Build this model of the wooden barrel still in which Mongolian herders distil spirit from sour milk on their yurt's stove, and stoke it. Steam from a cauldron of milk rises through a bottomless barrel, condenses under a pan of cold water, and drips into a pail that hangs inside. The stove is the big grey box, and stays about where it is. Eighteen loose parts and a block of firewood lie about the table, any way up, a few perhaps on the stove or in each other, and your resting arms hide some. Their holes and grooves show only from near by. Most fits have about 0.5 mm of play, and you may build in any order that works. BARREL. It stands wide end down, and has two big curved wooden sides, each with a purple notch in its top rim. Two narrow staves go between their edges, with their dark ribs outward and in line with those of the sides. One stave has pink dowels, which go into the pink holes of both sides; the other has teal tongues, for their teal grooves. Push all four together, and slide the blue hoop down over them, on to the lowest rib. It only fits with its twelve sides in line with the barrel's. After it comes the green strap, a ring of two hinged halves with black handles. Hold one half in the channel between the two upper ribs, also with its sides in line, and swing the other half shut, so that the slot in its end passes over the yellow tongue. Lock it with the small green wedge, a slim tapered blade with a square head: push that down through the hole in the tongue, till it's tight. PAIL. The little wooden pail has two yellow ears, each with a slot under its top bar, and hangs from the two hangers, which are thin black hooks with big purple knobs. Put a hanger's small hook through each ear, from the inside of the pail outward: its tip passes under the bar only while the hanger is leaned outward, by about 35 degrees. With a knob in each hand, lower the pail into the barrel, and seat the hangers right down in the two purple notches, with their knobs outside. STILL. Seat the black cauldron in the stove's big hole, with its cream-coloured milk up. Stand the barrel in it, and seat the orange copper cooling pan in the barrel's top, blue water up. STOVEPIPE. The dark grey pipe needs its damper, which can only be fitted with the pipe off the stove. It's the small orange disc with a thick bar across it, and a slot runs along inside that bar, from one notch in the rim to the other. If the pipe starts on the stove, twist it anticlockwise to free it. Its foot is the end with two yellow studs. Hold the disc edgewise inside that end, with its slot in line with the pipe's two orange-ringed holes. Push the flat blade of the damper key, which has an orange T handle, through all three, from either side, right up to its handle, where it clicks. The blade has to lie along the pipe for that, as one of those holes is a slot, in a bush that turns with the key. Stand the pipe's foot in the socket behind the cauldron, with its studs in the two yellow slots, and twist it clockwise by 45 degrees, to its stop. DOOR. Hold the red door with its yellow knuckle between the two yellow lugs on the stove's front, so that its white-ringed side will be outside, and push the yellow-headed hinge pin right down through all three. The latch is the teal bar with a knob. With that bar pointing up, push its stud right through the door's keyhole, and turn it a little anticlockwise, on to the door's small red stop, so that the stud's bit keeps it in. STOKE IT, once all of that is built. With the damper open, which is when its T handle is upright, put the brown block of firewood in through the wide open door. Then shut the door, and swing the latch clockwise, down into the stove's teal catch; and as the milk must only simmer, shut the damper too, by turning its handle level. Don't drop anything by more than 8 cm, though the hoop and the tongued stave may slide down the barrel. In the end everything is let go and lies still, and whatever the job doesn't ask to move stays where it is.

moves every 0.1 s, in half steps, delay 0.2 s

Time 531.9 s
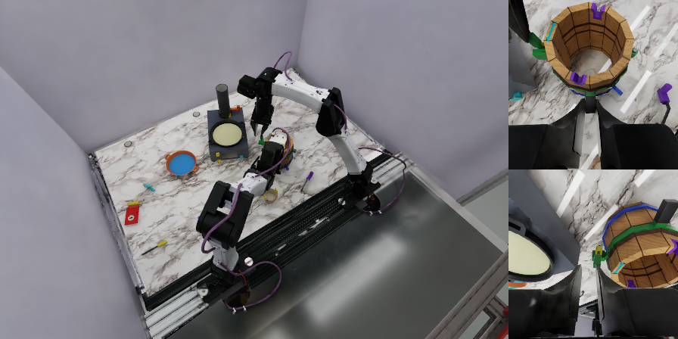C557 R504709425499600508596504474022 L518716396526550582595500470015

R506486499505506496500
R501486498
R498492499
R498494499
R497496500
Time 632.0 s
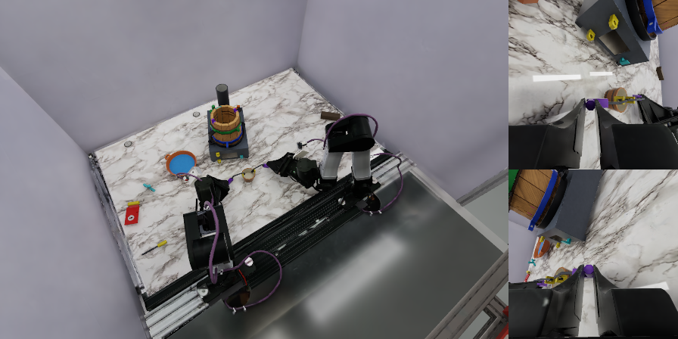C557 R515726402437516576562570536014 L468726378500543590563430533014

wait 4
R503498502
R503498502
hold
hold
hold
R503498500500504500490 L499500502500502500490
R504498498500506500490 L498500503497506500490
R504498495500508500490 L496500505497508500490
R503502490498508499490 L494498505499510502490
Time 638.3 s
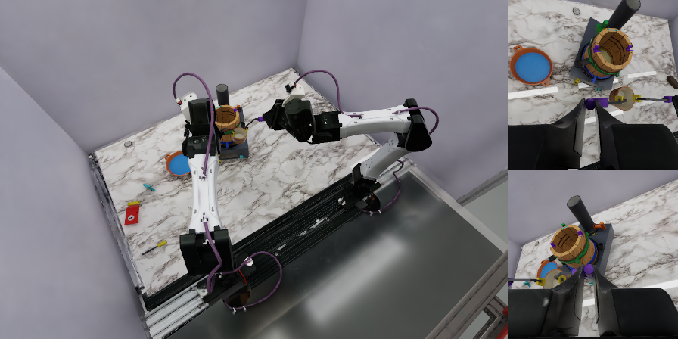C557 R508665415450520584584536541014 L461666392481555582585468541014

R451478566496482495490 L465490551489490494490
R461492546497482498490 L471510536489492494490
R459500549497482498490 L469520539490490493490
R455504554497482500490 L462522544492488494490
R461498549498484503490 L467514541496490495490
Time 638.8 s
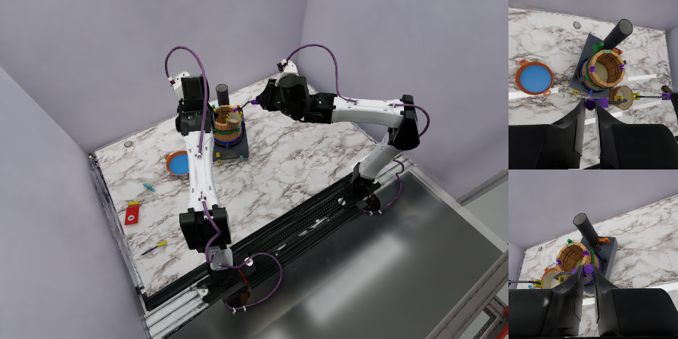C557 R503659426447522582583534544014 L457658401479556580584469544014

R459498555499484504490 L465518547496488495490
R461494549500484507490 L466520539496488495490
R461486553503486510490 L462510544498486496490
R467484541502488511490 L468512533499488494490
R471484533503488510490 L471514526499488494490
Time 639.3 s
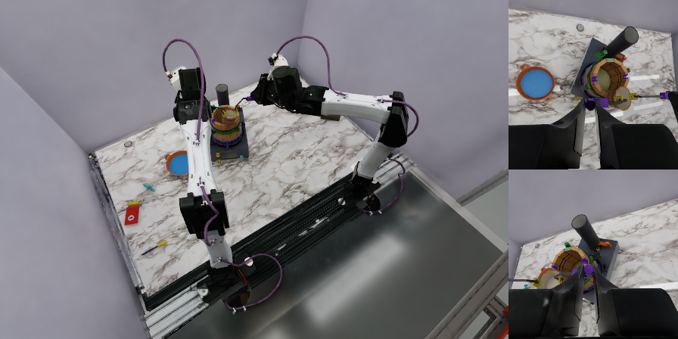C557 R497661436444526578582532548014 L453659409477558578583470547014

R473480530503490510490 L473514520499490494490
R473478533503490512490 L474510525501490496490
R476482532503492512490 L475510527501490496490
R479484529502492511490 L478514523499490494490
R480480527504492511490 L478514519499490494490
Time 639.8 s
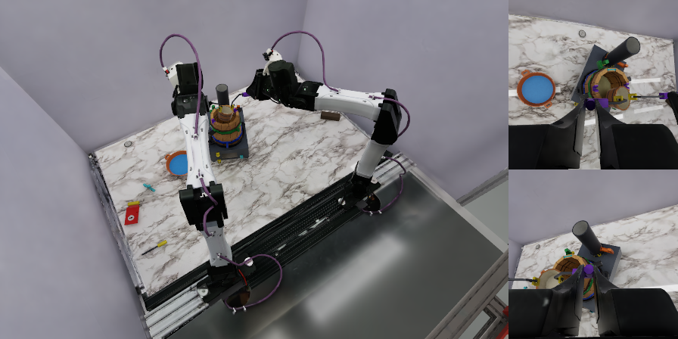C557 R494662441441526577580533550014 L450659414475558577582470549014

R478478526504492511490 L478512519499490494490
R479478525504492511490 L478512519500490493490
R481478523503492512490 L478512516500490493490
R484478518503494512490 L482516511500492493490
R488478513503494512490 L484514508499492494490
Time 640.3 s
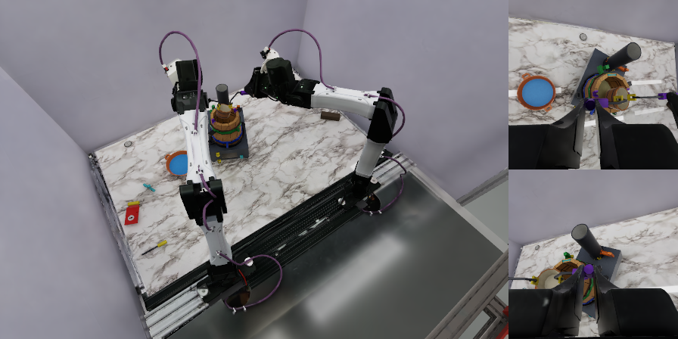C557 R492663444440527576580532551014 L449659416473558577581471550014

R489476512503494512490 L487512508499492494490
R489476512503494512490 L487512508499492494490
R490476513503494512490 L486512509500494493490
R492478511504496511490 L488512506499494494490
R491482506504496508490 L491508506
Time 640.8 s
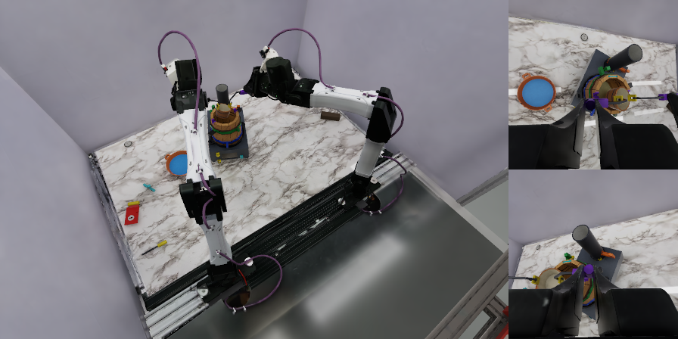C557 R491663445439526575579533552014 L448660417473559576580470552014

R494490501 L498502503
R497494500
R498496499
hold
hold
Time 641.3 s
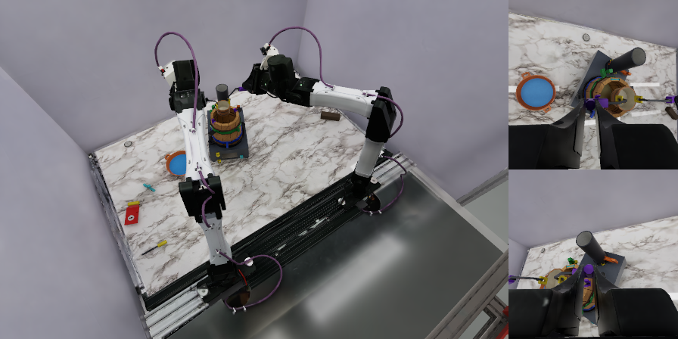C557 R490660446437522574576535554014 L446661418472559575578469554014

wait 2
R500520497500500497490 L504522498503500500490
R498540499499500494490 L502544497505500496490
R494560495504500488490 L508564499499500504490
R493580492507500480490 L510552503498500513490
R496568495508504483490 L506522502500500517490
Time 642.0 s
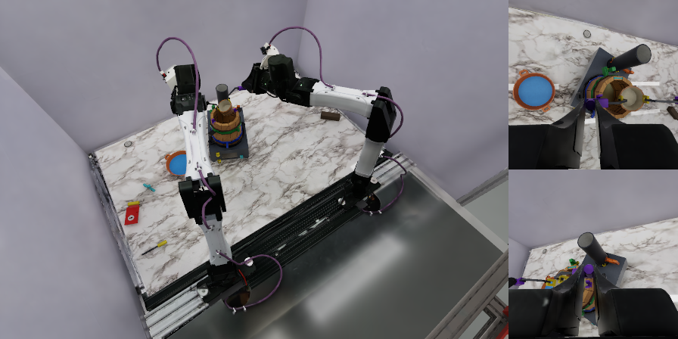C557 R489661446436522574576535555014 L447667418473561574577468555014

R498556496514506478490 L506516502495502526490
R494546491518504476490 L510516503491502528490
R494546488517504473490 L510518503490502530490
R495554486516504472490 L510526503486502529490
R495554486513504472490 L509532504485504526490
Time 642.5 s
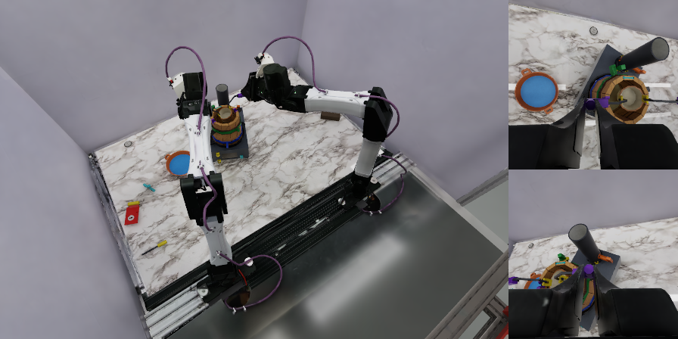C557 R488668447438523575579524557014 L447673418466561572579477557014

R496550485512504474490 L508538506483504522490
R498544486508504479490 L507536508486504519490
R500542487507504480490 L508534506488504516490
R501540488508504483490 L509528504488504516490
R501542488508504483490 L511528506489504514490
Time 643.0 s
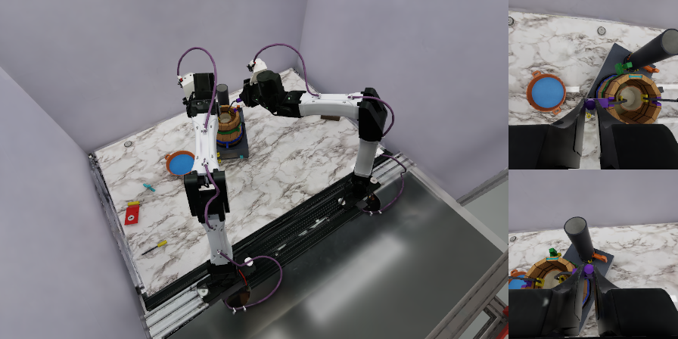C557 R486673446441524577581511558014 L448676419460561568581489558014

R501540488506502485490 L508528506490502513490
R504538488502502487490 L506526505490502510490
R506536489500502490490 L505520504494502508490
R506534489499504492490 L504514501495504506490
R506532489499504492490 L506510502495504506490
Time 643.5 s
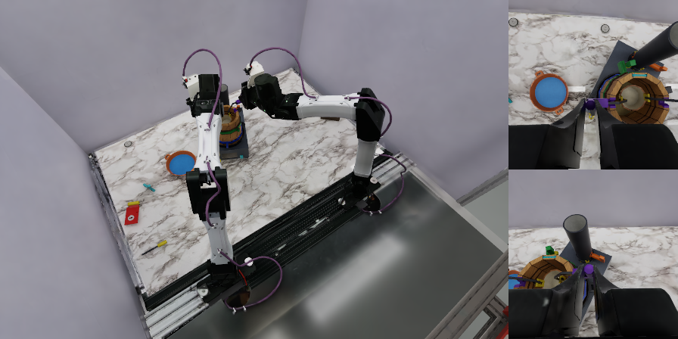C557 R485675445442523578581504558014 L449679419456561566581496558014

R506532489499504492490 L506510502495504506490
R507530490499502492490 L504510501496504505490
R505522494499502494490 L504510501
R502510497 L502510501
L502510501
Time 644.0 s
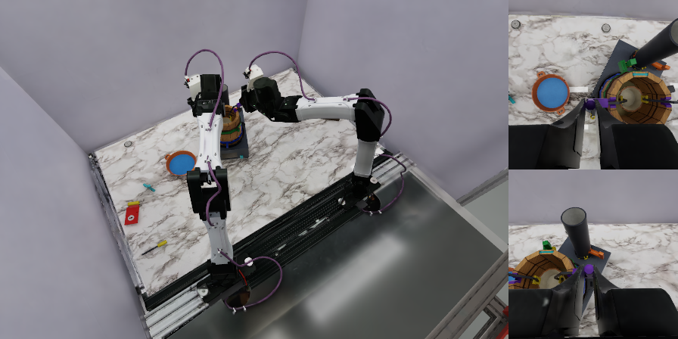C557 R486677444444524579582502558014 L449679419455561565582498557014

L500506500
L500506500
L500504500
hold
hold
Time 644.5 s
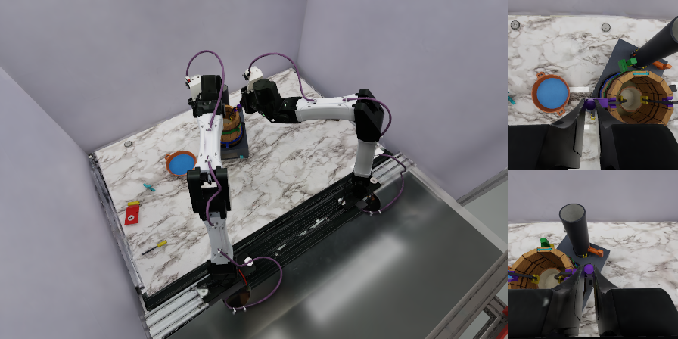C557 R486679444445525579582501557014 L449680420456561565582499557014

hold
R499502502 L500504500
R500506500 L503508500
R502510501 L503510500
R502514501 L503510500
R502516501 L502506501
R500514503 L502506501
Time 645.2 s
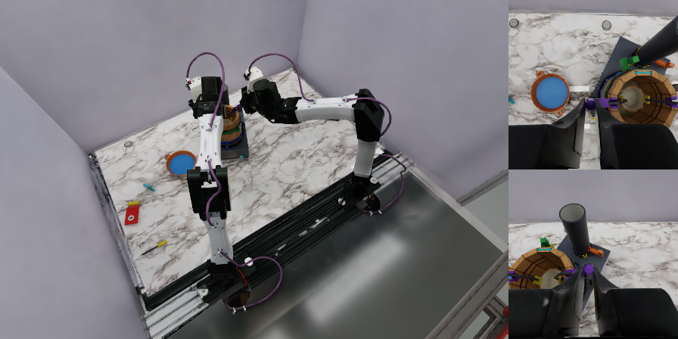C557 R486679444444525579582501557014 L449682419456562565582500557014

R500512503 L501504498
R500512503 L501504498
R500512503 L501500498
R500512503 L501502498
R500512503 L501506498
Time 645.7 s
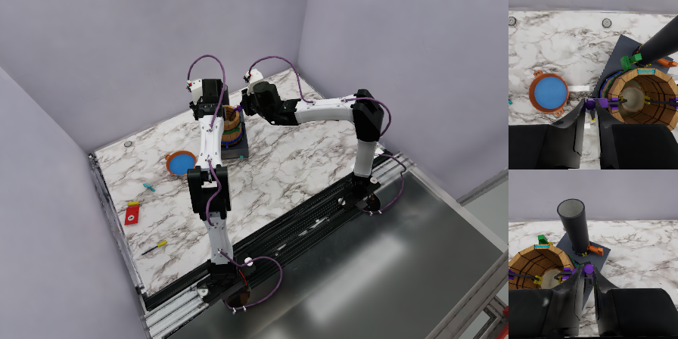C557 R486681444445525579582501557014 L450684420456562565582500557014

R500514503 L501510498
R499514502 L501510498
R499514502 L501512498
R499514502501500498490 L501514498497498500490
R497514500 L501518498
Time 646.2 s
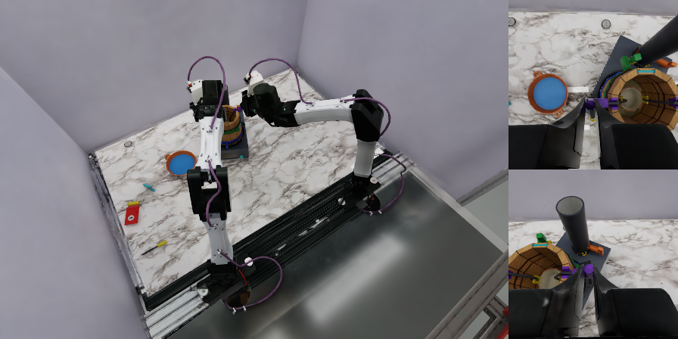C557 R486683444445525579582502557014 L450685420456561566583499556013

R500510500 L501518498
R500506500 L500518500
R500506500 L500516500
R498506499 L500510500
R498506499 L500506500
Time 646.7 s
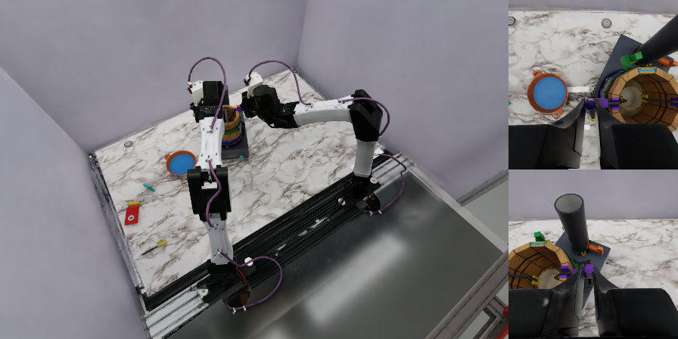C557 R486684444445524580582501557014 L450686420455561565582500557014

R500506500 L500506500
R498506499 L500506500
R498506499 L500506500
R500506500 L500506500
R500506500 L500506500
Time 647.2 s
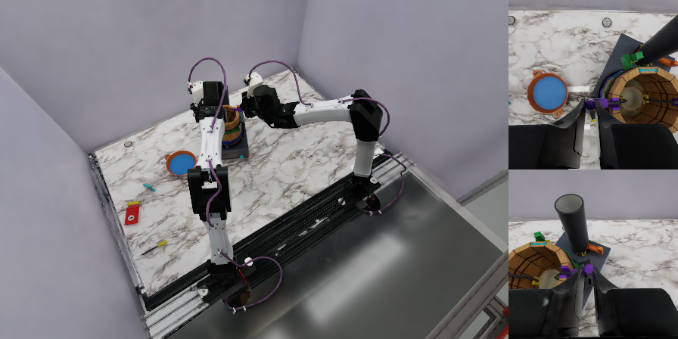C557 R486684444445524580582501557014 L450686420455562565582500557013

R498506499 L500506500
R500506500 L500506500
R500506500 L500506500
R500506500 L500506500
R500504500 L500502500
R500500500 L500500500
R500502500500500500515 L500500500500500500515
R500502500500500500515 L499500502500500500515
R500500500500500500514 L500500500500500500513
R501494498 L501494498
R502494497 L502496497
R501494498 L502496497
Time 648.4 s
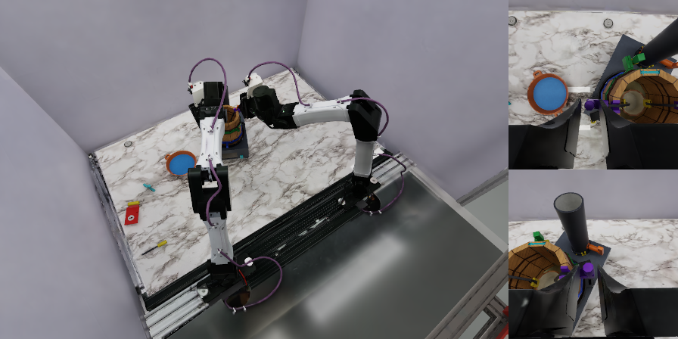C557 R486685444445524580582501557027 L449687420454561564582501557027

R501494498 L502496497
R506492492 L510486487
R511490486 L517478478
R514490481 L526464462
R517486478 L534454451
R516484475 L536448445
R514484481 L525448453
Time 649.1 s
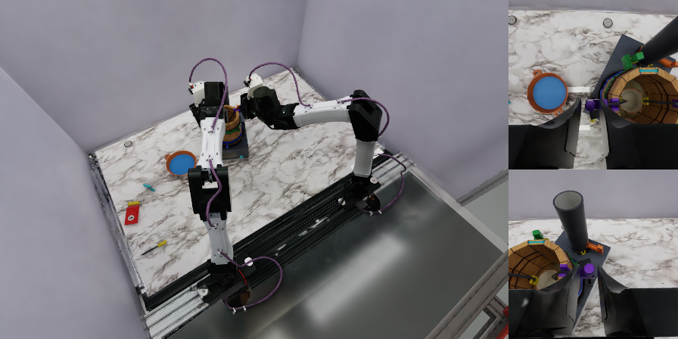C557 R487685444445524580582501557027 L451686419454561564582501557027

R518478479 L508452466
R521476475 L496460475506496502500
R525472473 L494468481505496504500
R524464478 L495468484505496504500
R523460482502504507500 L495462484506496502500
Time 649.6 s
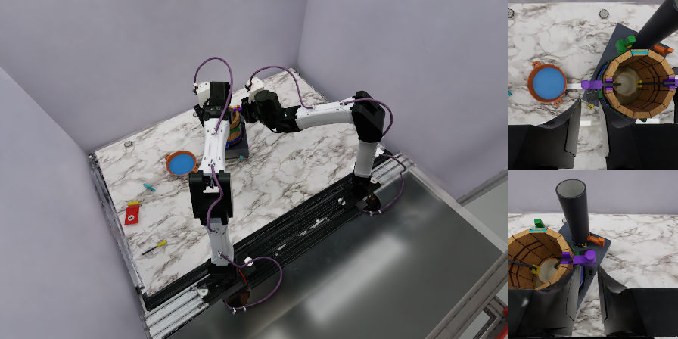C557 R488687440444526579581499558027 L455684414456563564583501556027

R522460484502504507500 L495462486506498502500
R522466484501504506500 L497462488506498502500
R522468484501504506500 L498468493506498502500
R518468489501504506500 L498480499
R515470494501504506500 L500492503
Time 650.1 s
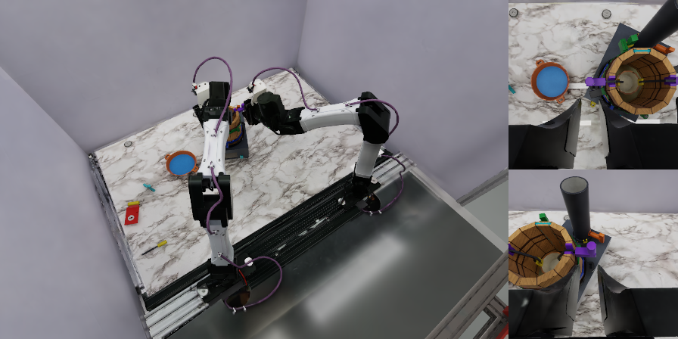C557 R490686436444526579581498559027 L455681412455563564582501557027

R512470497501504506500 L501496506
R511472498500504507500 L502496507
R511472498501504508500 L502496507
R511470498501504508500 L502500507
R510472500501504508500 L502504504
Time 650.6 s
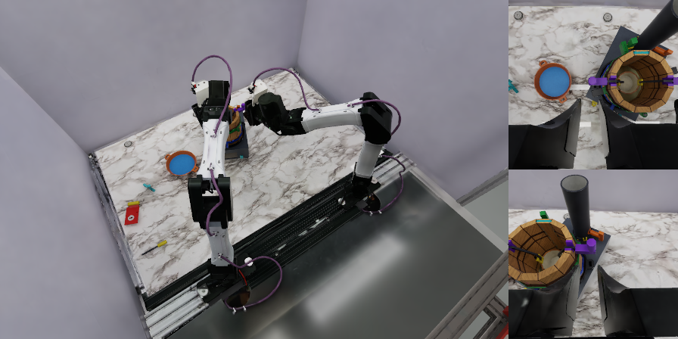C557 R491685435444526579581498559027 L455679412454562564582501557027

R506480499501504506500 L500506503
R500492500 L499508502
L500508503
R497504500 L500508503
R496504502 L500508503
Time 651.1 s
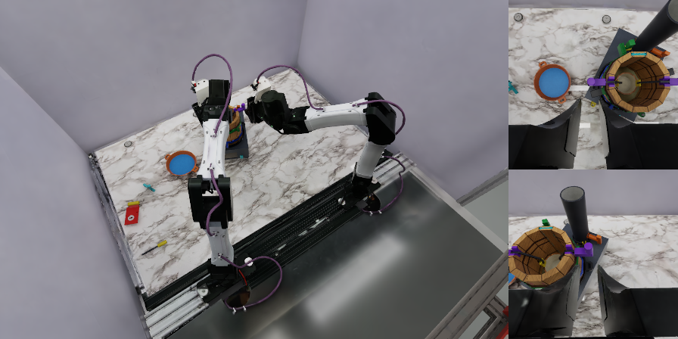C557 R493681435445523580582500557027 L455678412454561565582501557027

R496502502 L500508503
R496502502 L500508503
R496502502 L500506503
R496502502 L499504502
R496502502
R496502502
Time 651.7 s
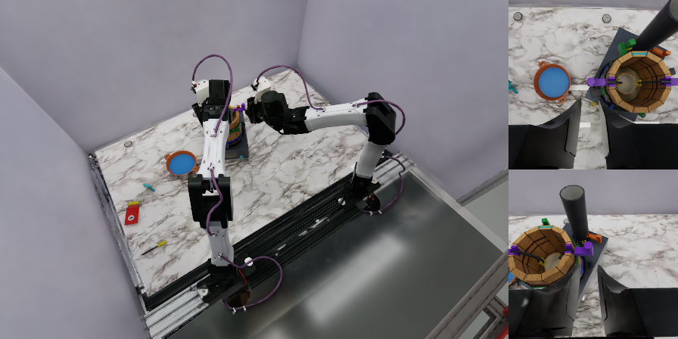C557 R493681435445524580582500557027 L455679412454562564582501557027

hold
R484478488502494501524 L491500471498500499500
R472452477504488505524 L480500443494500498500
R462428464505482506517 L473500415490500497500
R468440466505482506500 L475490419492502497500
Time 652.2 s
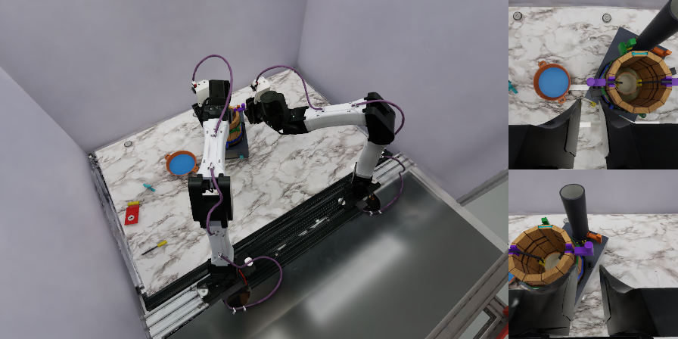C557 R492681435445524580582500557042 L455680412455562564582501557027

R460452460505478504500 L470484413492502497500
R451462456504476501500 L472492407488504496500
R437456448506470502500 L471506394481506496500
R443466455506474502500 L478510412482506497500
R439486455506474499500 L480508410484506495500
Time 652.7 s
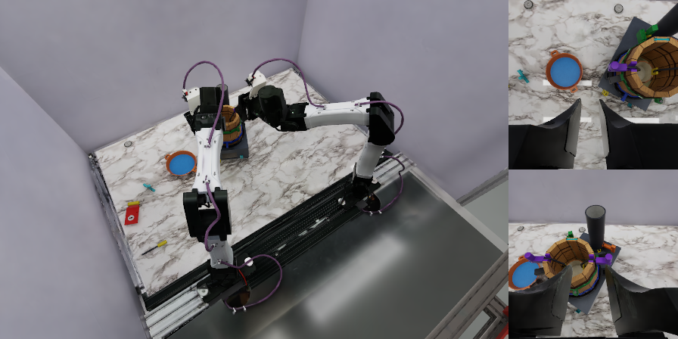C557 R485670429437518576577504563051 L450678399455565561581501559027

R433496456506472499500 L480510406484508495500
R421494449506470502500 L475514392482508494500
R435492454506472502500 L481512408484508495500
R434488451505472506500 L485508409485508494500
R431484449506472509500 L485512409485510494500
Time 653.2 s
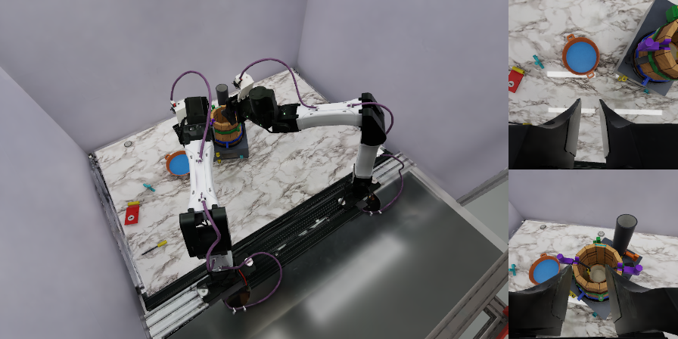C557 R473668421427517567568504573051 L444678384456570556580503560027

R420482443506470512500 L480520396482508491500
R431486449506474509500 L485518409485508494500
R433492446506474509500 L490514410486510492500
R435492444506474509500 L492518410486512492500
R428492436506472512500 L485520396484510488500
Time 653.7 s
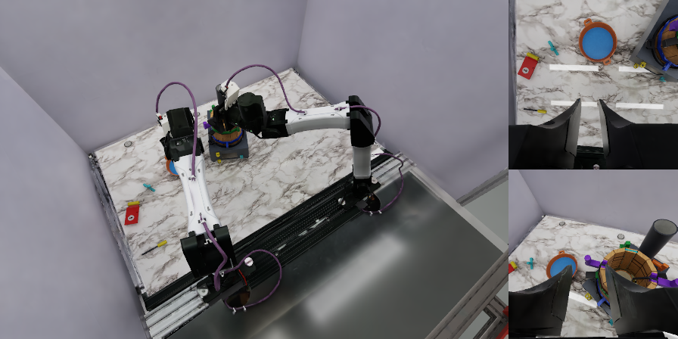C557 R461669413419516557558505581051 L438676370457573553580503560027

R442492444506474512500 L492518414487510490500
R445506444504476508500 L505516444489512492500
R445514447504476505500 L516522472490514493500
R438522442502476504500 L518524483490512493500
R451516451502480504500 L515522486492510494500
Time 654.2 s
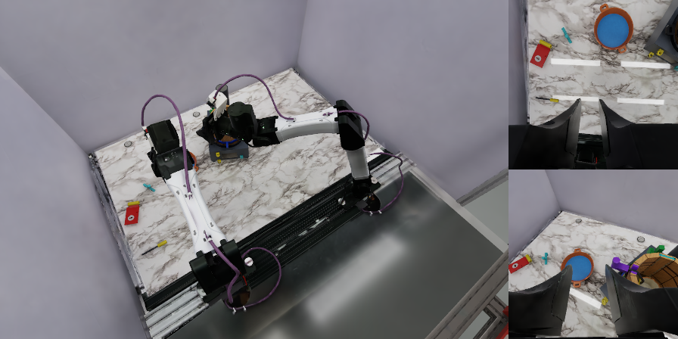C557 R450673404413515547548505588051 L434676357459576550580503561027

R462532454501482498500 L514522488492508497500
R467540461500486497500 L512522487492508497500
R466550462498486493500 L511518488494506498500
R472542467498488496500 L506506492
R481556471496490489500 L504498495
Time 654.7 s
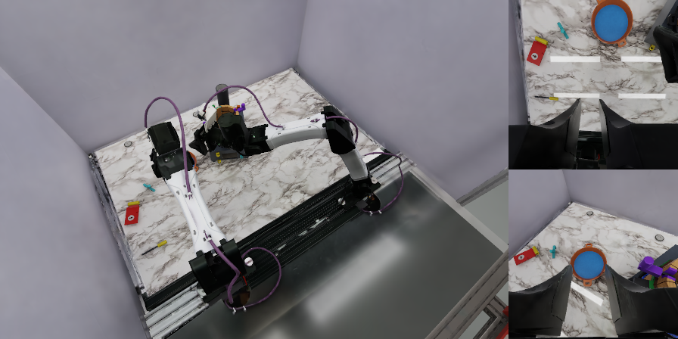C557 R443682397410518540542505591051 L435678356462579549582503558027

R492564477495494486500 L501496498
R493576480493496482500
R494564481494496485500
R499572482492498484500
R505574484492500481500
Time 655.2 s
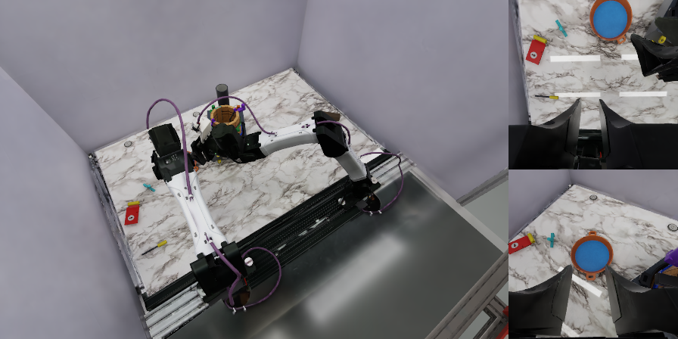C557 R440695393411527538540503592051 L436678355463579550583503556027

R506576485492502481500
R507568488493502482500
R510562490495502484500
R510550493495502486500
R509540494496504489500
